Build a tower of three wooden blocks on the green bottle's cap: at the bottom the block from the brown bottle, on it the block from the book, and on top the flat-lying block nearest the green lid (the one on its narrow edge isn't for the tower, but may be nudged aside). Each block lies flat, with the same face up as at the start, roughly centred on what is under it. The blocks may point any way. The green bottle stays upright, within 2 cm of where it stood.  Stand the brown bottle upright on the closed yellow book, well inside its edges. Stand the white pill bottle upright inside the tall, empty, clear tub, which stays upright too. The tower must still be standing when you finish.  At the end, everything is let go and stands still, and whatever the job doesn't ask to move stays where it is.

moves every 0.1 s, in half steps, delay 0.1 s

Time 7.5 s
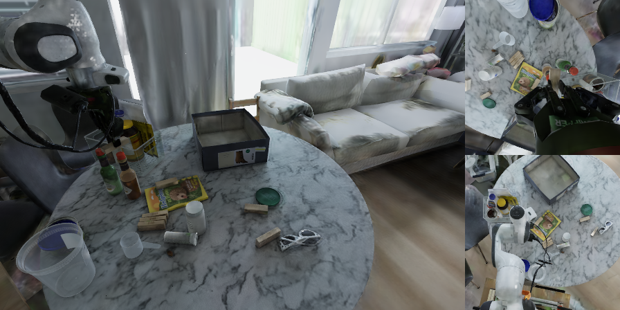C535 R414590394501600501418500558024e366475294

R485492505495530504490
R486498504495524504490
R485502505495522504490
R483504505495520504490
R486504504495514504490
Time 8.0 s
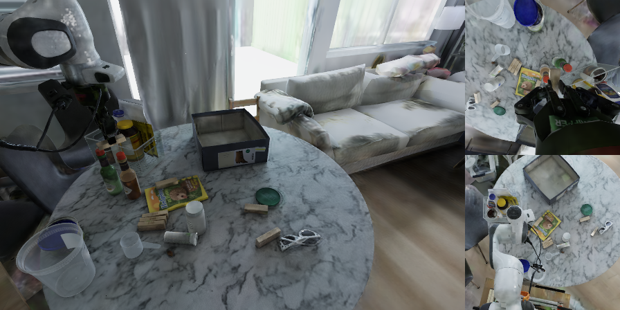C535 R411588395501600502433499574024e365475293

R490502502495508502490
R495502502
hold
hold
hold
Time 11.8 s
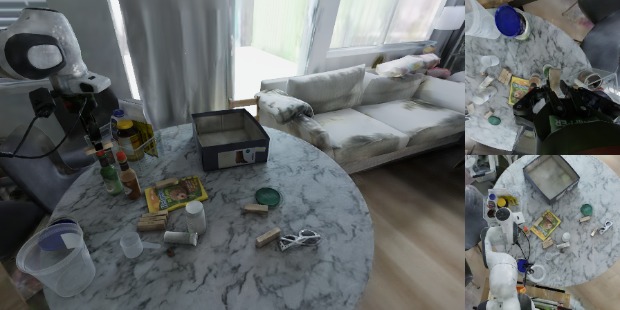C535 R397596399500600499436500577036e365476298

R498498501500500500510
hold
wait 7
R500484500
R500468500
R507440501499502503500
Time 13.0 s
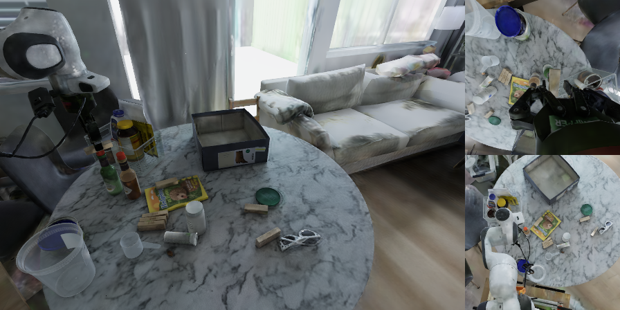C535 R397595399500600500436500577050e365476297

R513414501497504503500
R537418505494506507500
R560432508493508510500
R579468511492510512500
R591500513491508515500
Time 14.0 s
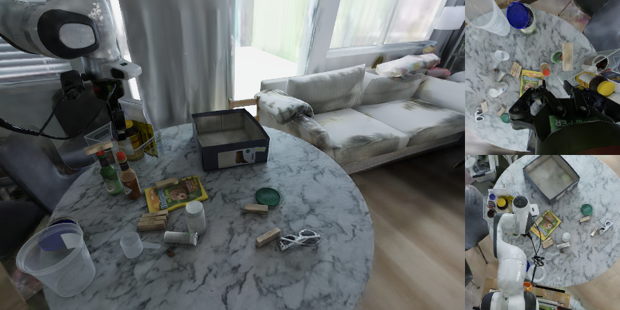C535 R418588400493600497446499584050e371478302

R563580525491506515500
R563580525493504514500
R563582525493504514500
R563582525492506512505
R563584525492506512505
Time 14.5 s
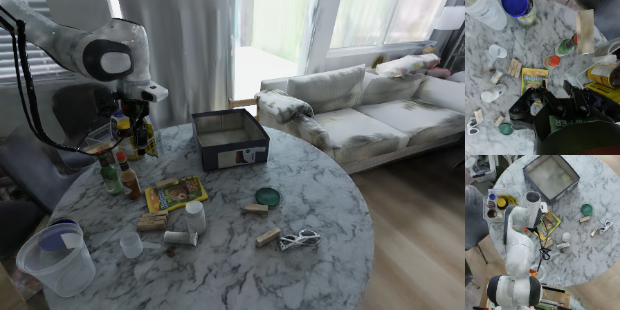C535 R427601401487599493450499587050e380483313

R559584524492506512500
R554578522494504511500
R544564520494502511500
R536554517496502511500
R528544514495500509500
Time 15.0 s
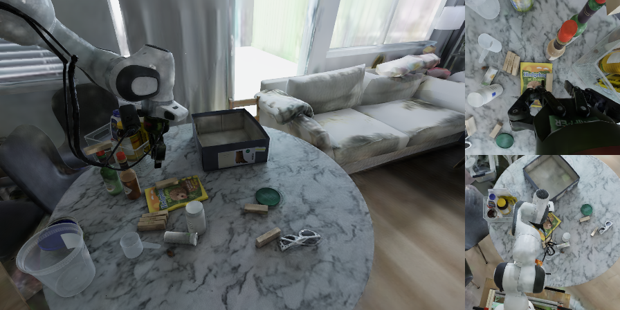C535 R438616403481598491456500590056e389492323

R523536512497500508500
R515524509497498508500
R510522509496498506500
R510520507496498506500
R510522507498498505500
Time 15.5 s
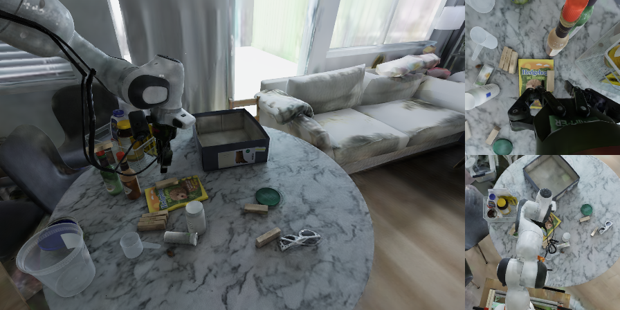C535 R441621404479597490458500591056e392497326

R509524505498498505500
R511526504498498505500
R511526504498498505500
R510520507498498505500
R510514507
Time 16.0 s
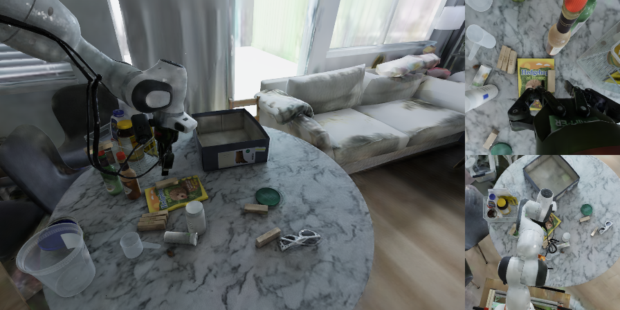C535 R441624404478597490459500591056e394498328

R507510506
R506508504
R504506505499496503500
R503506503
R502506504
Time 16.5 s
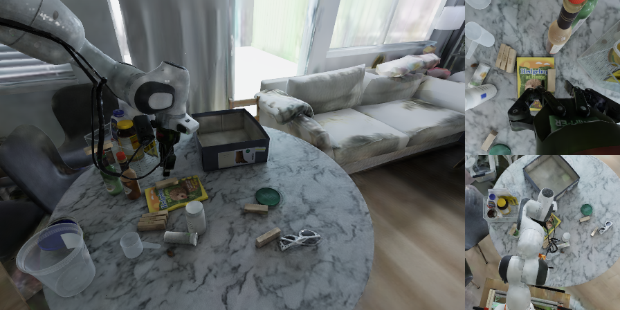C535 R442625405477597490459500591056e394500328

hold
hold
hold
hold
R499496498
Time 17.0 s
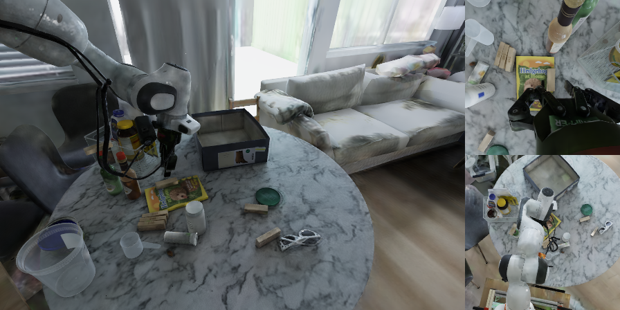C535 R442626405476597489458500591056e395501330

R500498496
R500498496
R498498496
R499498498
R497498499
R497526497
R494554496
R494570496500502500495
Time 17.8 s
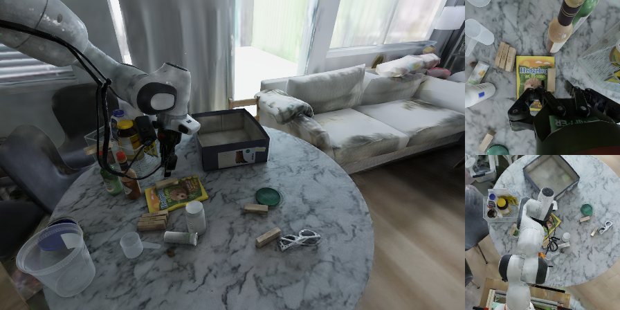C535 R442626405476596489458500591056e395501330

R497580499502502499495
R501562502
R502540505
R503520507
R503508507
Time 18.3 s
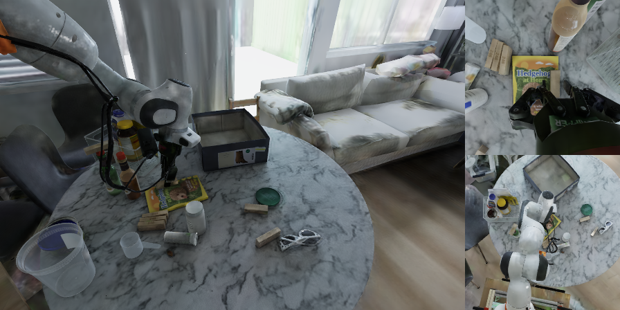C535 R441636403475596487459501591050e397505333

R504506509
R503506507
R501506506
R499508503
R496508500
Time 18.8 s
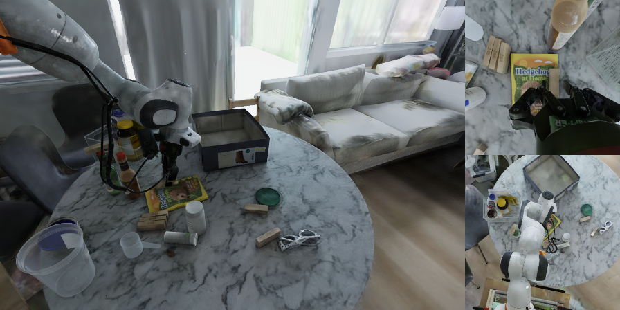C535 R442637405476597489459500591050e397505333

R497508499
R497504499500500500460
R500502500500500500460
R500500500500500500460
R500500500498500501461
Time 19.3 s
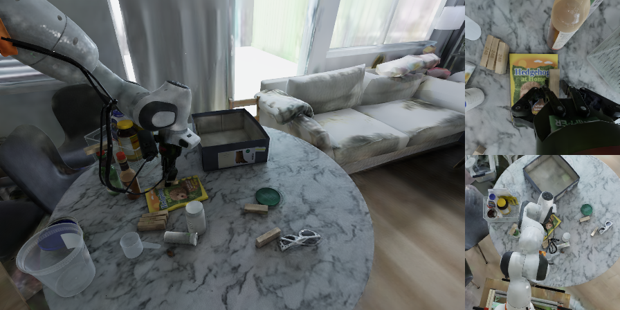C535 R441638404476597489459500591034e397506333

R500500500498500501470
R500500500498500501476
R500500500498500501476
R500500500498500501476
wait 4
R500484500
R502468499
R503438501
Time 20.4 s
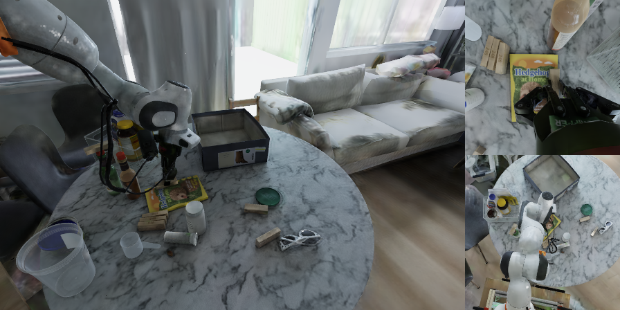C535 R441637404476596489458500591024e397505333

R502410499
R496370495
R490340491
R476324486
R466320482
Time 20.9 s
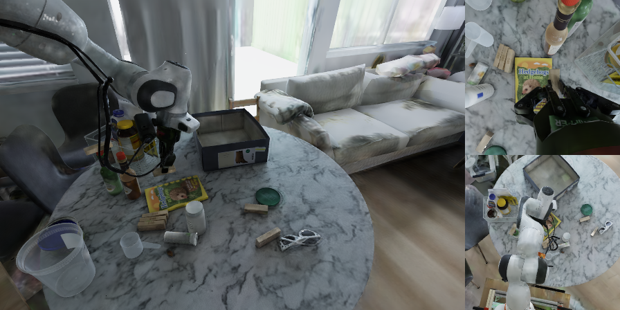C535 R441621406474596489457499590023e394500329

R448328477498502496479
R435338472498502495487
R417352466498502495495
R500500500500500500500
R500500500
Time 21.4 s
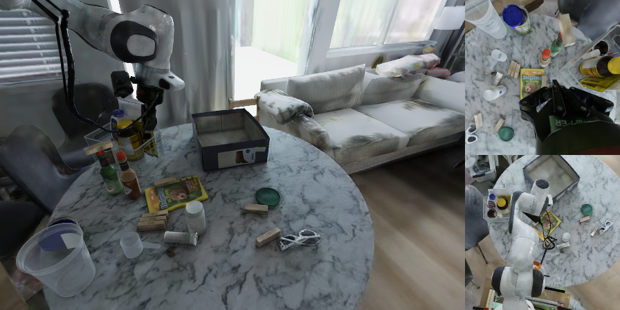C535 R431591407474596490457498590000e386489320

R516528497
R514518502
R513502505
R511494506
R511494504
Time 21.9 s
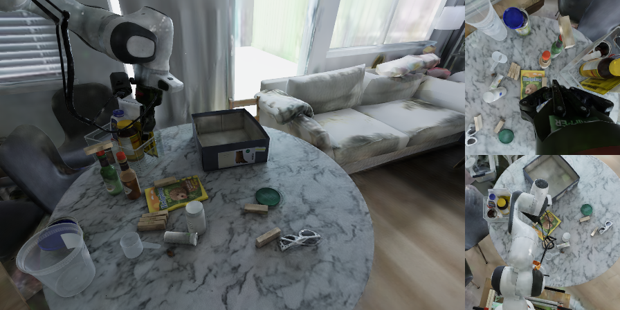C535 R431594406473596488457499590000e386489320

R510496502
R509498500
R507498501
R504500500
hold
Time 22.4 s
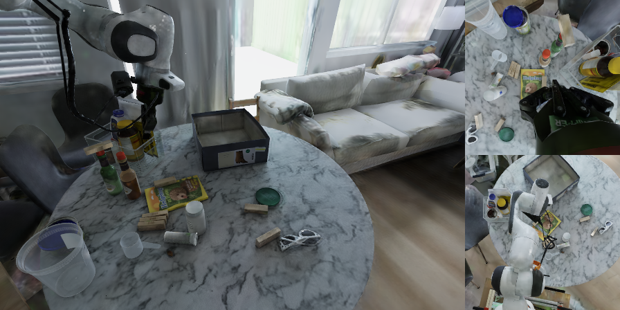C535 R432593407474596489457498590000e386489320

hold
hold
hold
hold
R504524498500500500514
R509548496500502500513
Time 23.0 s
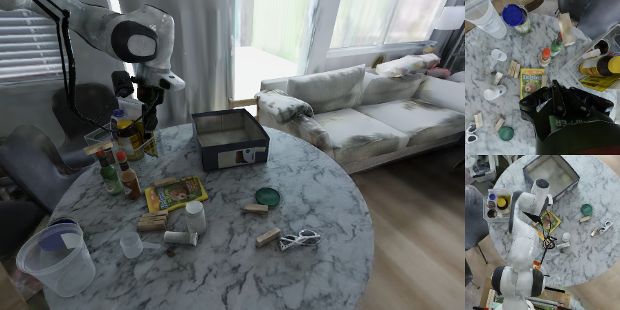C535 R433593407474596490457498590000e386489320

R515574495498502501527
R521594493498502501518
R523604497498502501532
R523602497498502501525
R515574500498502501517
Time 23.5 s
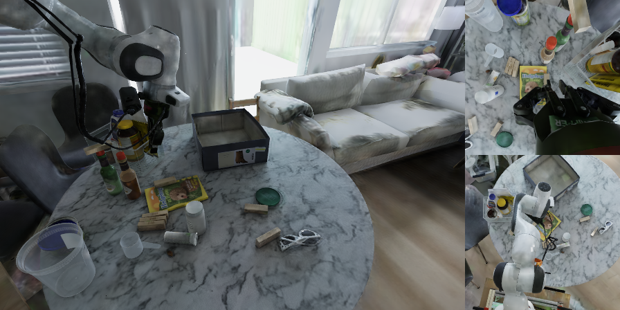C535 R436606406475596490458499591033e388492323

R512562501498502501519
R510552502500502500511
R508548503500502500510
R508544503
R507540501
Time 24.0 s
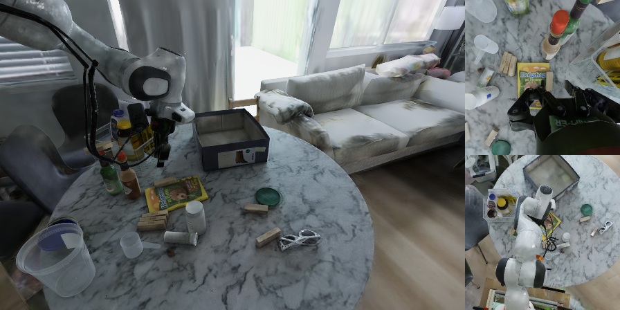C535 R438616406475596489459499591056e391497327

R505534502
R503530503
R503526503
R503526503
R503526503
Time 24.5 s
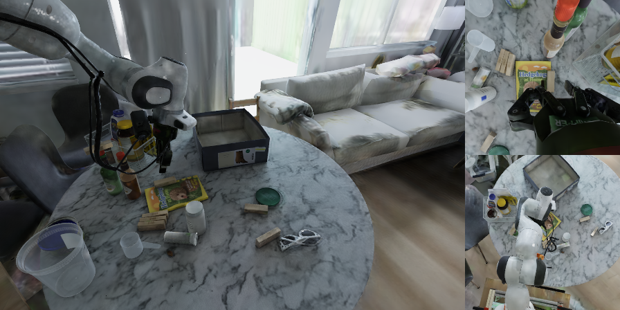C535 R439622406475596489459500591056e393499329

R503522503
R502516504
R502512504
R502508504
R502506504
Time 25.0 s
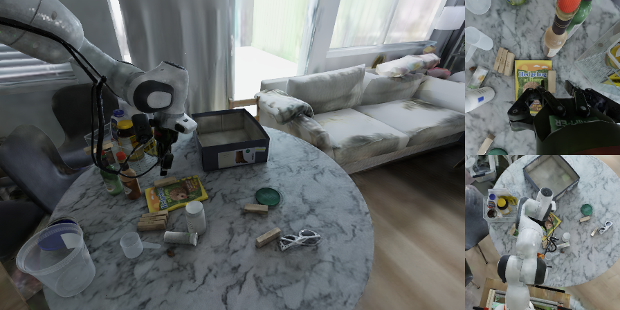C535 R439625405475596489459500591056e393500330

R502506504
R502504504
R502502504
R502500504
hold
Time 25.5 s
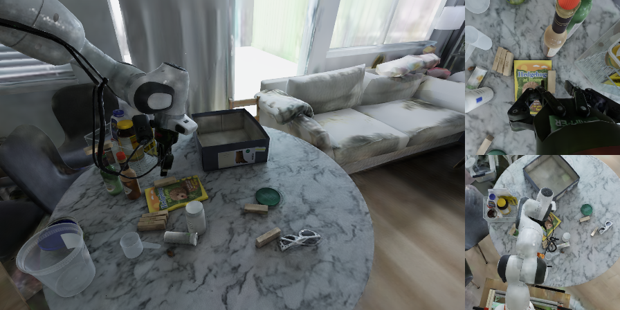C535 R439625406474596489459499591056e394500330

hold
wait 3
R499514498
R499528498
R500544500497500499495
R503552501499500498495
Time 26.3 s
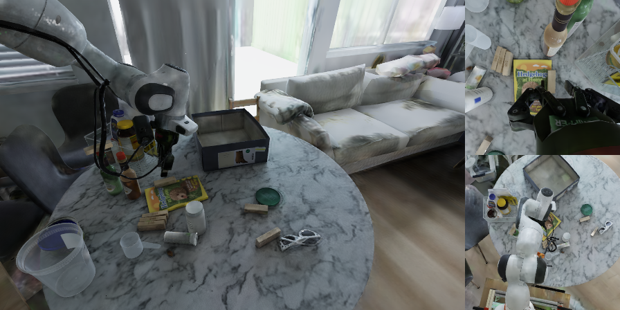C535 R439627406474596489459500591055e394502331

R503558503499500498495
R502558504
R502540505
R501524506
R501508508
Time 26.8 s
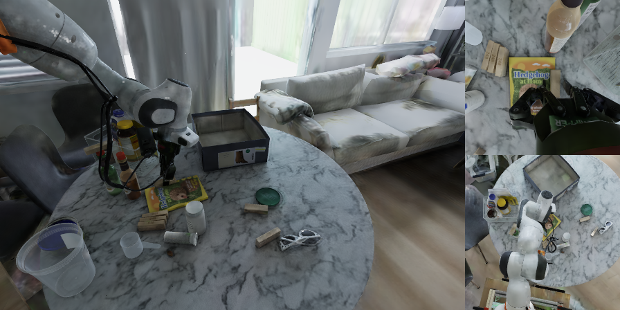C535 R439637405474596488459501591050e396506334

R499500507
R499498507
R498500505
R497502503
R496502502
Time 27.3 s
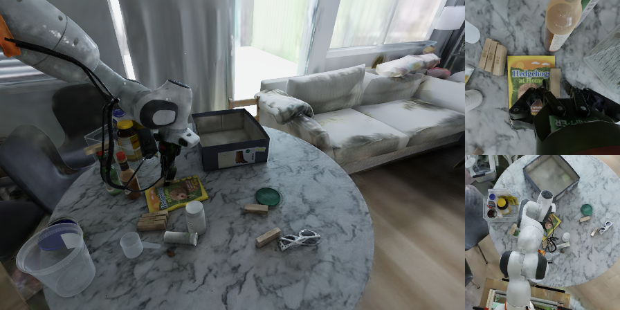C535 R440637406475596488459500591050e396507334

R498504501
R497504499
R499504498500500500460
R499502498500500500460
R499502498500500500460
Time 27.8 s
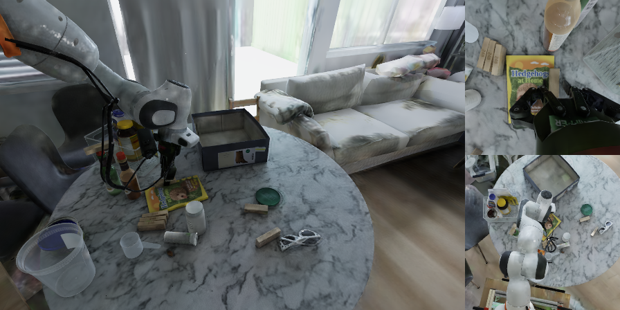C535 R440638406475596488459500591043e396507334

R499500498500500500462
R499500498500500500471
R499500498500500500476
R499500498500500500476
R499500498500500500476
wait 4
R499484498
R499468498
R499438498
R498408496
